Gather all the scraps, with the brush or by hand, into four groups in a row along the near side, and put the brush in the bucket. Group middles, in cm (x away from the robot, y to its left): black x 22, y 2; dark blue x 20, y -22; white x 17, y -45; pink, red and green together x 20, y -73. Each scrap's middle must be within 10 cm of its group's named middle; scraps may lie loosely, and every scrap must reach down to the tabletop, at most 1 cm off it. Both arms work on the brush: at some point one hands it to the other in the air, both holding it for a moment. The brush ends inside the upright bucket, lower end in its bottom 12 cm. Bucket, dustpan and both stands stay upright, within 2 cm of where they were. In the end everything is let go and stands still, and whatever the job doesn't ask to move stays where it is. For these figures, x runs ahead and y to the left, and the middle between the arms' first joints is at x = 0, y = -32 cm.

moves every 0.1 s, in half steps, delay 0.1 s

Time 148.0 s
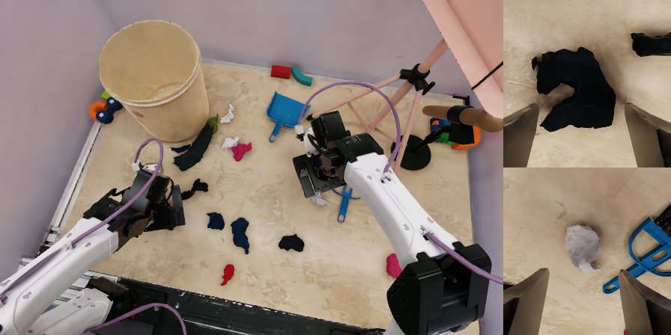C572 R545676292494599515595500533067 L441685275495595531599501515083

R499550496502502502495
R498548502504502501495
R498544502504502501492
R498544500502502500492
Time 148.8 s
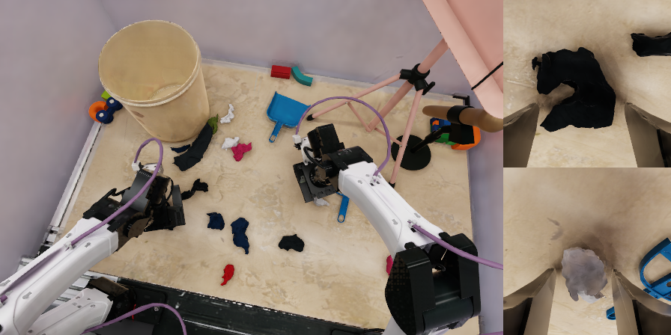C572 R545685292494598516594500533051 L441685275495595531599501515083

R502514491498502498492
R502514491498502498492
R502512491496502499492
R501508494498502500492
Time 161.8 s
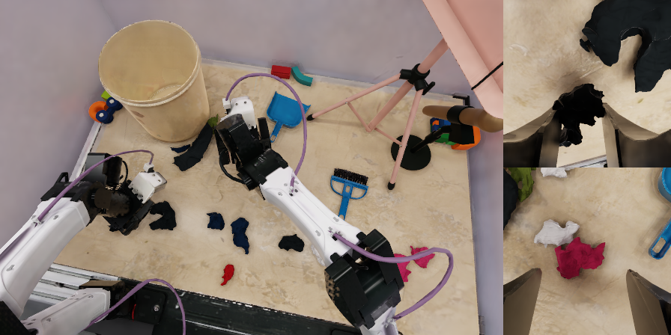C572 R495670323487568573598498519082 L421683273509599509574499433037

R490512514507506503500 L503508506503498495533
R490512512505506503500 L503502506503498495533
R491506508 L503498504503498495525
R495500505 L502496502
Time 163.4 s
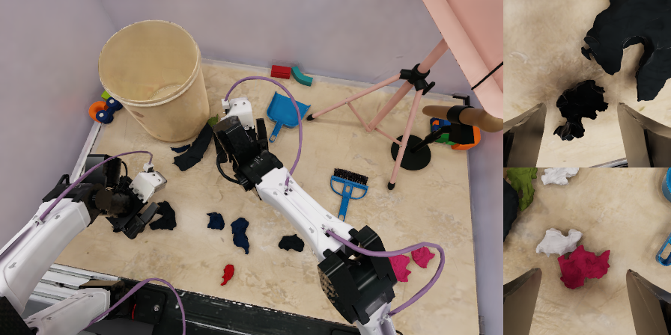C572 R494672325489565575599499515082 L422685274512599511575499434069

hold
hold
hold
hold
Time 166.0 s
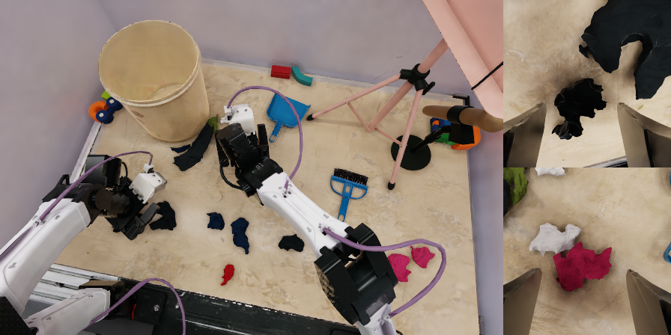C572 R494678324488564576599500515081 L422685274512599510575498434069

R504580491495498497492
R499564496496498499492
R496548503498498498492
R498548502498498498492
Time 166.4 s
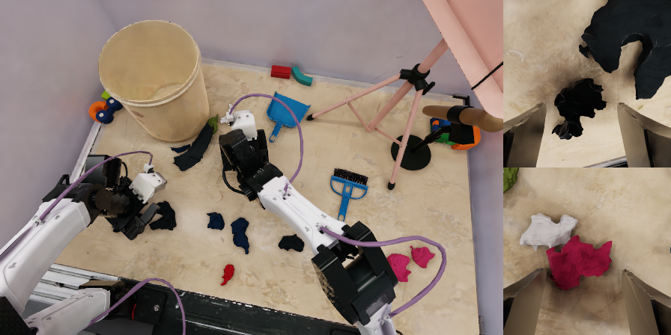C572 R495682323488564576599500515071 L422685274512599510575498434069

R498550498495498497492
R500552498495498497492
R499552496495498497492
R501544496495498497492
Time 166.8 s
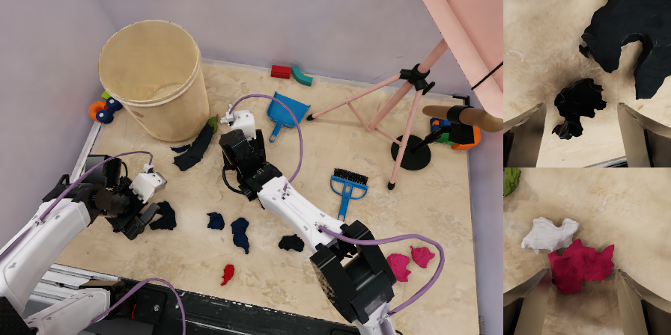C572 R495683324488564576599500515061 L422685274512599510575498434069

R503528495495500497492
R504528491493500497492
R506528489491500496492
R506528487491500498492
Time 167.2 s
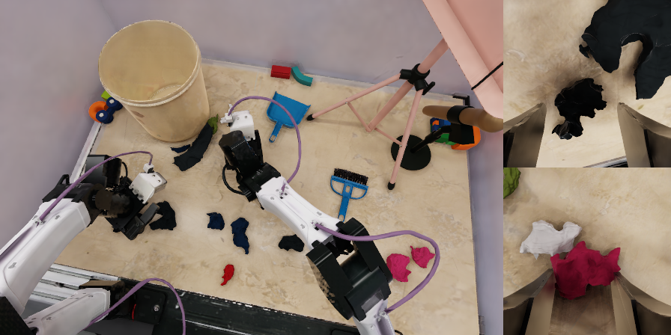C572 R494684325487562577599500516050 L421685274511599510575498434069

R506528487491500498492
R505528485491500498492
R505528485491500496492
R505526485491500498495
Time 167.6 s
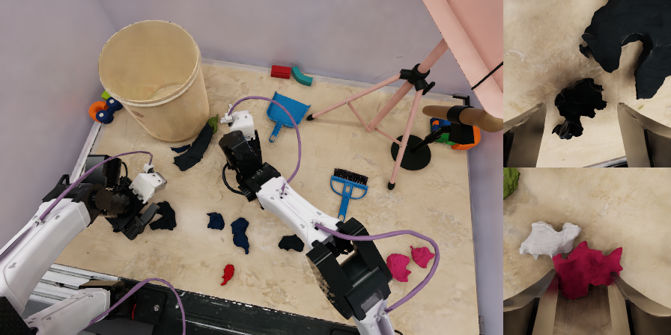C572 R494684325488562578599500516045 L421685274511599510575498434069

R506526487491500498495
R508498486491500498506 L500484502
R506470487491500498500 L500468502
R505434485491500498500 L502448502
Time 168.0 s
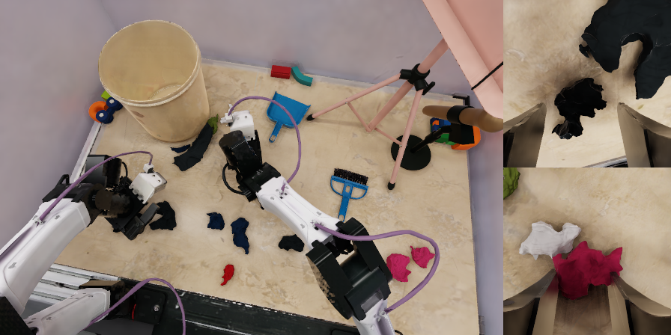C572 R494684325488562577599500516045 L421685273511599510575498434069

R508400486491500498500 L503434506
R512372488 L516432507504498501495
R515346493 L524438510505496503495
R510352500507502505500 L523460504502496502492
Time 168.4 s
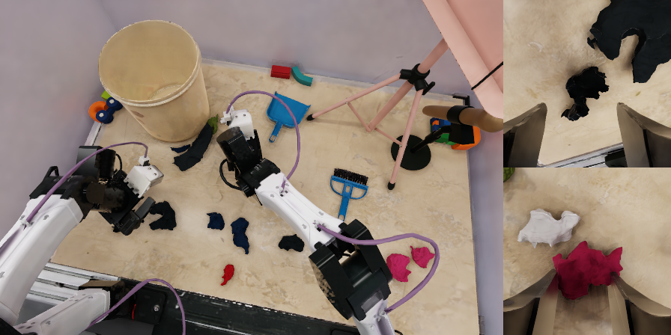C572 R495683322490569571598497517045 L422676276511599512575500433066

R507346507512504508500 L523468502502494502495
R527348505514504510500 L524474508504490501492
R550348497514506508500 L534472516507490503492
R549362499514506508500 L530476517506492501492
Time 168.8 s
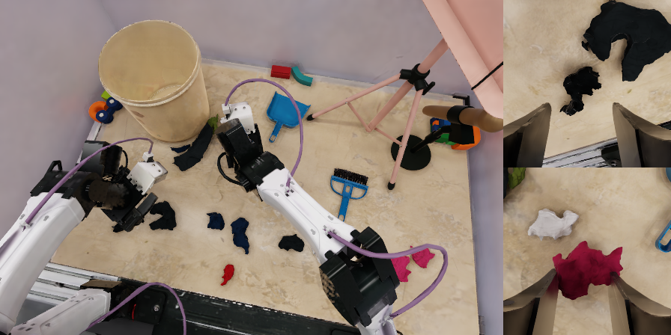C572 R496674321490571570598497518045 L425673277509599513574501433058

R553364498514506508500 L528480519506490501495
R560386493514504508500 L535486524506488501492
R576408481511502504500 L551488535509488502492
R593420476511504504500 L566490546513486502492
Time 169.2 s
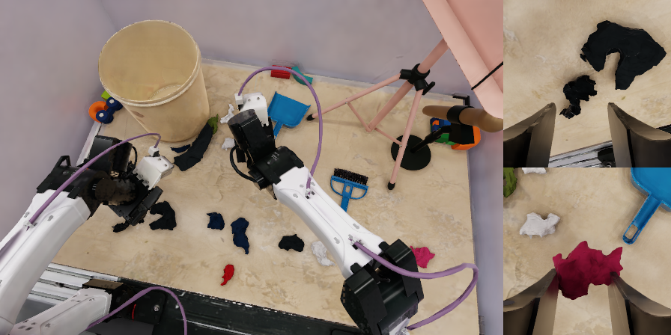C572 R504665320491570571599498515045 L430670280508598516575504434048

R597416486515504505500 L570490556516482501495
R590412493520506508500 L572490566520480500500
R587412496522504510500 L574488569524478499500
R563414500522504510500 L561490562522482498500
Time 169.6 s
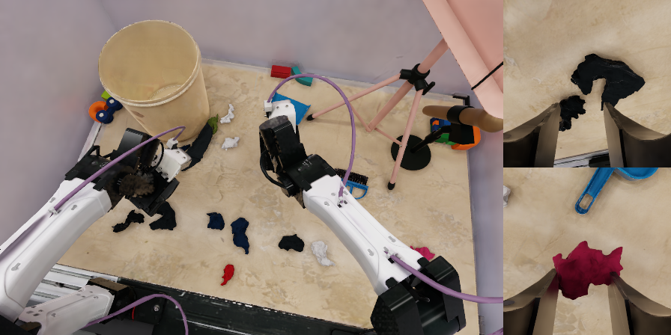C572 R520665315495573568599497511045 L439670285505598519576508436042

R563418500522504508500 L560490560522482496500
R567418499522504508500 L560488560522480496500
R572424494522504506500 L565488561524482495500
R584424492521508504500 L569488562524484495500
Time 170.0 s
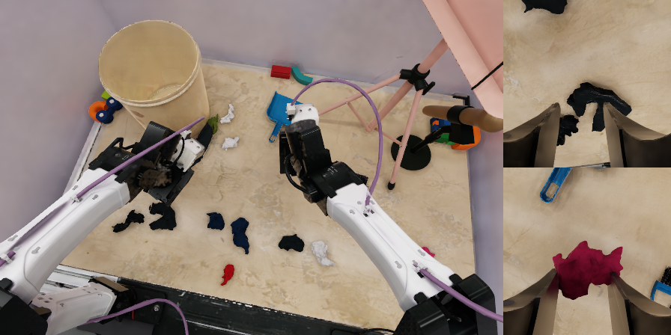C572 R531664312496573568600498508045 L447670292503597525579513440042

R584422492523508504500 L567488561525482493500
R583424488521508504500 L567486563525482493500
R562428494521506504500 L553486551521484494500
R562428492521508504500 L553486551521484494500
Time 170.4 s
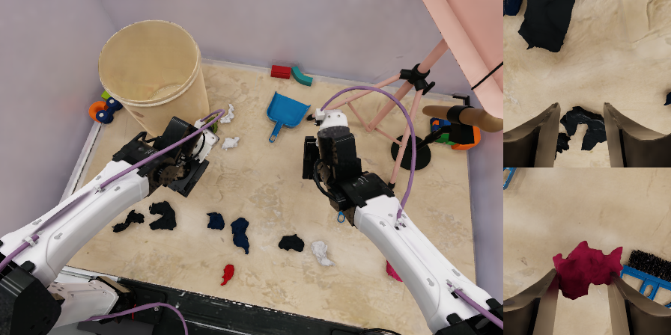C572 R545663308500573569600498502045 L456670298502595532582516445042

R565434488521508502500 L555486553521484492500
R577438477519510503500 L564486559523484492500
R566436485521510502500 L556488550521488492500
R566434483521512502500 L554488551523486492500
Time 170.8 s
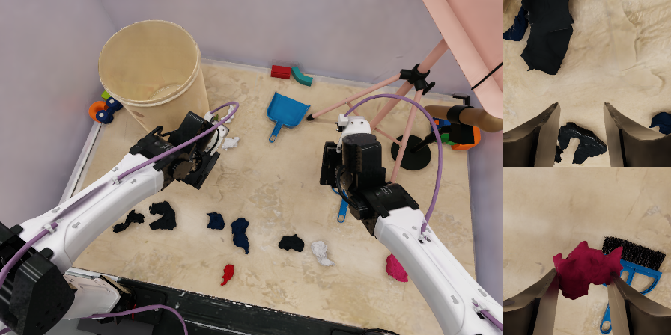C572 R555663304503573568600499497045 L462670304501593537584519449042

R563436480520512500500 L555486553522486490500
R573442468518514501500 L562484559524486489500
R563442478518512499500 L557484554522488490500
R564444473518512499500 L555486553522488490500
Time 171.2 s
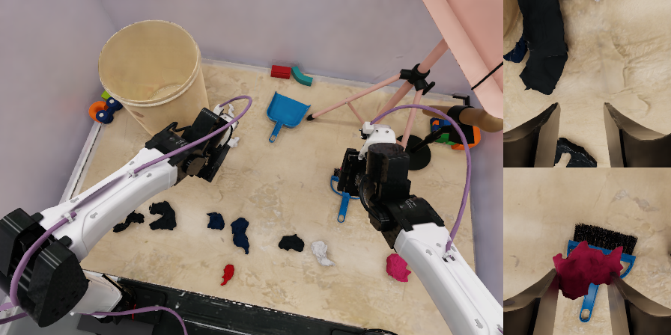C572 R566661299508572569599500489044 L469670309501591542586521453041

R561446468518512499500 L555486553522486490500
R573454454516516499500 L560484558524486487500
R563450466518514497500 L554484551522488488500
R558448464518514497500 L552484549522488488500
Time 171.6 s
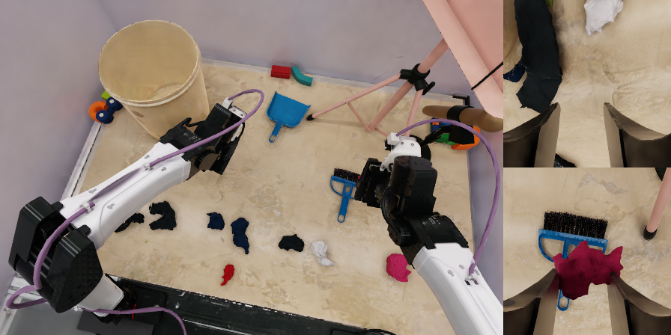C572 R576661292513572568598500481044 L475670314502588547588522457041

R555454459516516497500 L553482551522488488500
R567462444513520495500 L560482558524486485500
R557460457513516495500 L553484551520488486500
R554462453511516496500 L551486551520488486500
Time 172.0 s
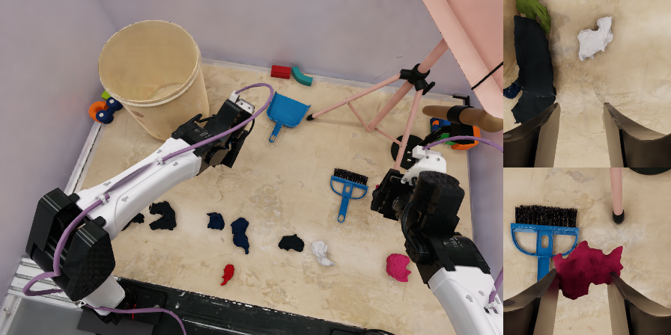C572 R584659285520570568596500472044 L480670320502586552589522461041

R551468447509518496500 L549484552522488486500
R560474431507522497500 L556484559524488485500
R546472444507516497500 L548484548520490486500
R544472445509516496500 L548482550520490486500
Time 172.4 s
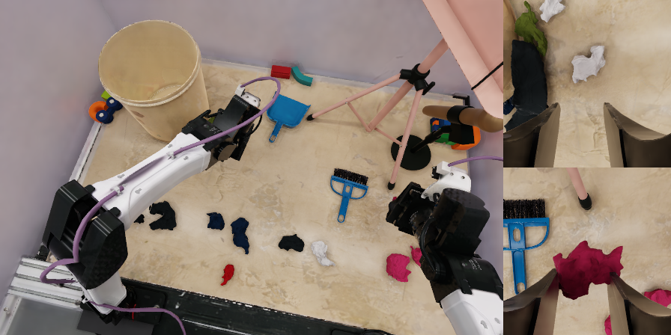C572 R593659277527570567592501462044 L485671325503583556591521464041

R544476441509518494500 L547482554520490486500
R550482429507520495500 L550482560521488484500
R555482424507524495500 L552484569523488483500
R555482426507524495500 L548486572523488481500
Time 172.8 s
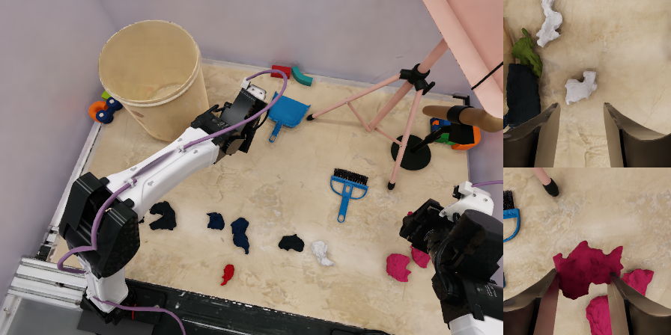C572 R600659267534569564588501452044 L489671331504581559592519467041

R543486439507518495500 L543484567521490484500
R541492437505518493500 L534484581523488481500
R541492437505516493500 L522482596525486479500
R533490449505514493500 L518482586525486479500
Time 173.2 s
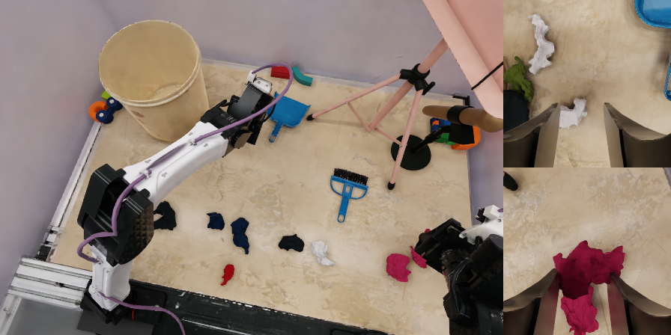C572 R607660257542569559581501441044 L494672338506577563594517470041

R537492446505514493500 L502486593523486479500
R537494446505514493500 L491490593522488477500
R541506439505516493500 L486486588522490477500
R546510434507518493500 L476488576523492479500
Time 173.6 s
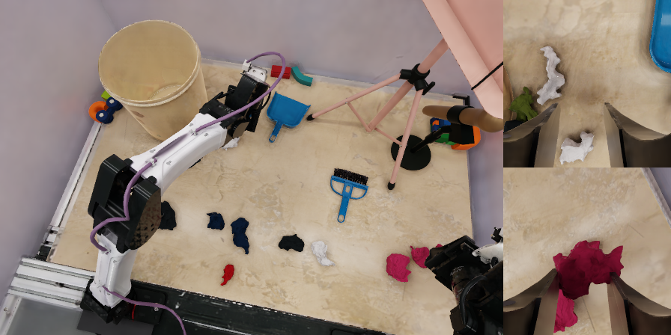C572 R613663248548569554574501433044 L492674349506573568596514476041

R542524443506516491500 L476484554519496482500
R542528455508514488500 L480486536516500487500
R535514479510508486500 L489488518511502492500
R530510496511506484500 L495476515511502492500
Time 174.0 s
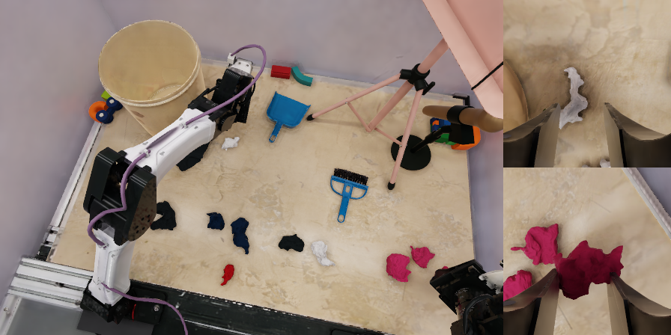C572 R618672236552572546565501424044 L486676355507571570597511480041

R530506507511504482500 L497468517513502491500
R526506507511504484500 L495468517513502491500
R524506508509502484500 L497466515513502491500
R527498511511502484500 L501462516515502491500
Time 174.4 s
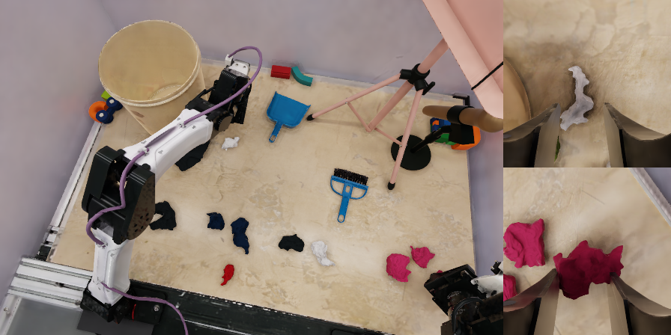C572 R619678234553571545564501423044 L485678356507571570597510479041

R527494513511502484500 L507458515515502491500
R525492512509502484500 L509456515515502491500
R525482512509502484500 L509454515515500491500
R523482512509502484500 L509454515515500491500
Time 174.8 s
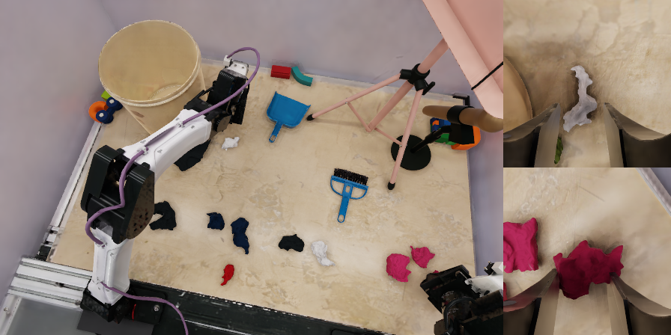C572 R619682234554571545563501423044 L484679356508571570597510479041

R523484512510500486500 L507456513513500491500
R518492511508500486500 L506458511511500494500
R518494511508500488500 L503470507507500495500
R520488510508502486500 L501490504
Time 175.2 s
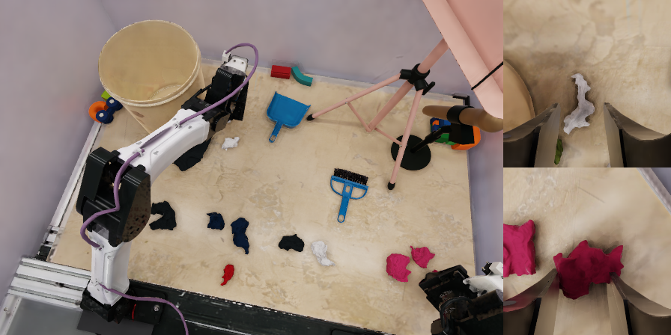C572 R620684235555569546563501423044 L485673358510567574597508479041

R516486507506502489530 L498508498
R511486504504502491530 L497516496
R511484504504502491523 L497516496
R511482504504502491500 L497514496
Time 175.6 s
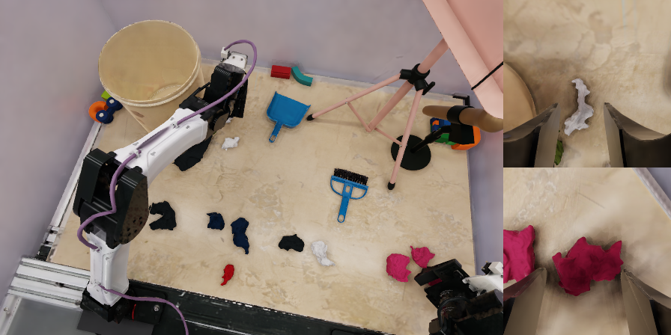C572 R620684235556568547564501423072 L486671358511566575598507479041

R511482504504502491500 L497514496
R513482502504502491500 L497514496
R513484502505502493500 L497512496
R511486502503502493500 L499512496
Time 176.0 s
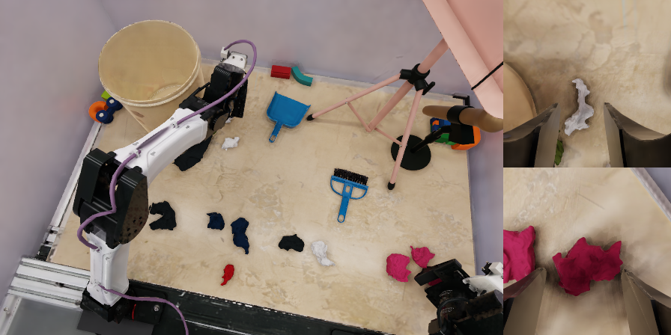C572 R621684236557567548564501423073 L486671358511566575598507479041

R507492503 L499512496
R504494501 L499512496
R504496501 L499512496
R502496502 L499512496
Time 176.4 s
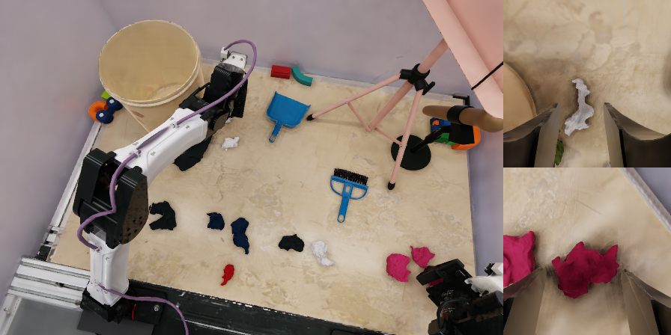C572 R622683236559565548563500422073 L485671358511566575598507479041

L499512496
L500512498
L500510498
L500508498
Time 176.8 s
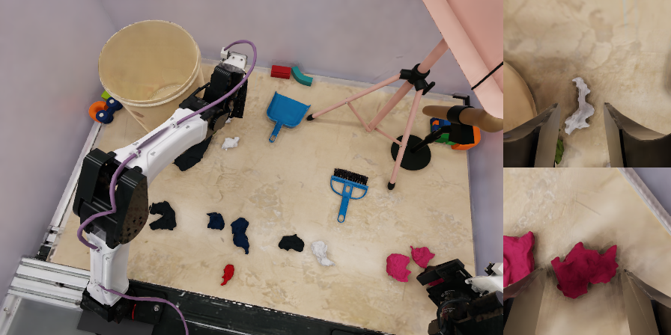C572 R622683236559565548563500422073 L485672358511566574598507479041

L500508500
L500504500
hold
hold
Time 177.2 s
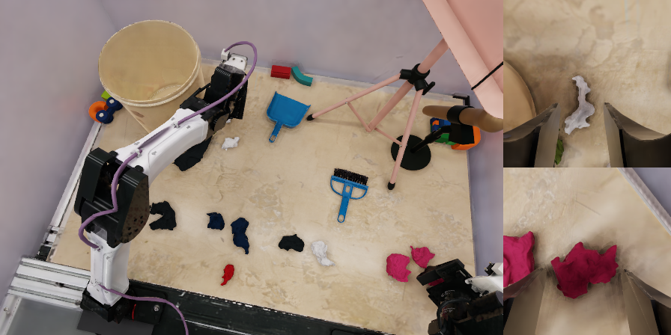C572 R622683236559565548563500422073 L485673358510567574598508479041

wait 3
L500514498
L499530496
L499544496
L502548500
L505540507507500497500
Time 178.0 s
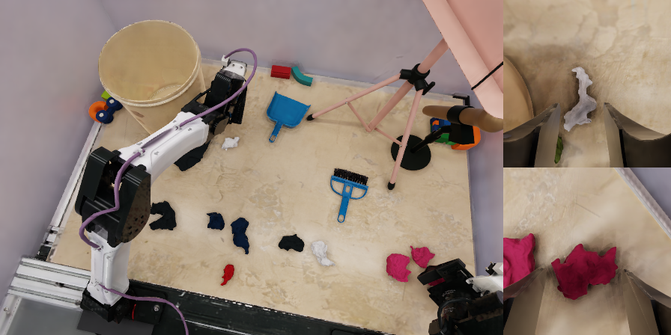C572 R622682236559565548563500422073 L484678356509569572597509479041

L507532513509500496500
L509520515509500496500
L509512517509500496500
L505520507507500497495
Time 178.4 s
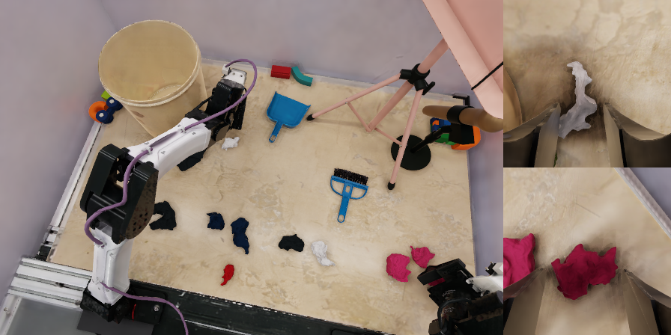C572 R622682236559565548563500422073 L484685355510569572597508479041

L498534500506500497495
L497532496504500499492
L497532493500500502492
L493532487494500503492
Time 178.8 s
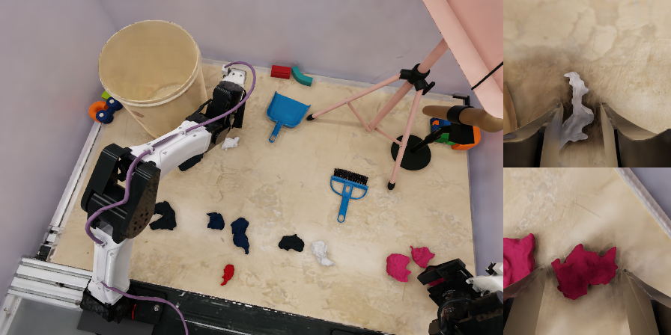C572 R622682236559565548563500422073 L485685357512564576598506480034

L491532485493500505492
L489532486493500505492
L491532485493500505492
L489532486493498505492
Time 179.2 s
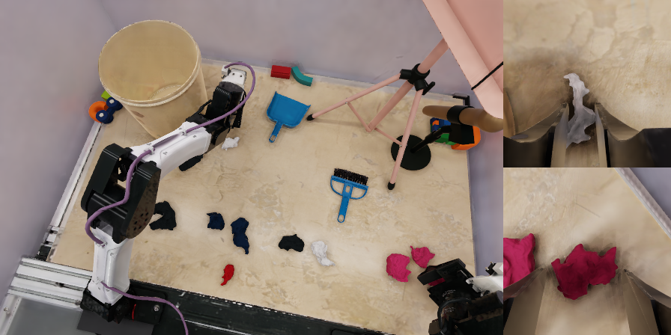C572 R622682236559565548563500422073 L486685358513563576598505479024

L489532484491498508492
L489532484491498508495
L487532484491498508495
R500492500 L493504483491498508506
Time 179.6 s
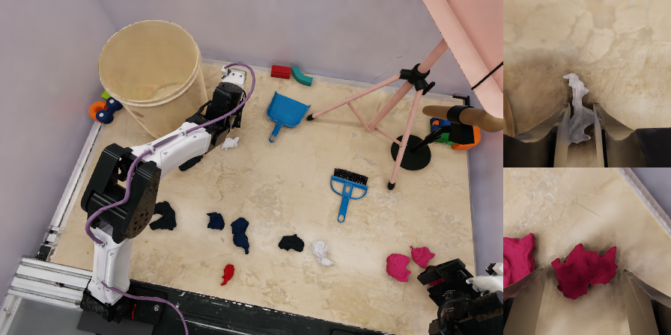C572 R622682236559565548563500422073 L486685358513563577598505479022

R500480500 L501476484491498508500
R500470500 L506448480491498508500
R500466500 L513420481491498508500
R497480496 L517416484494500503500
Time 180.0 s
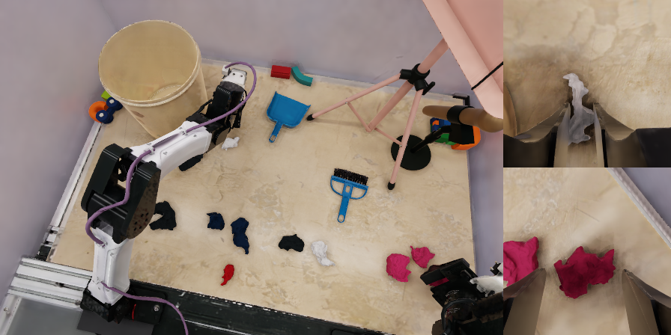C572 R623678236560564549563500422073 L485685357510566575598508480022

R493488493 L526388489500502498500
R490488492497500505500 L534360496507504495500
R493490493 L533362504513504491500
R495488497 L534354510518504486500
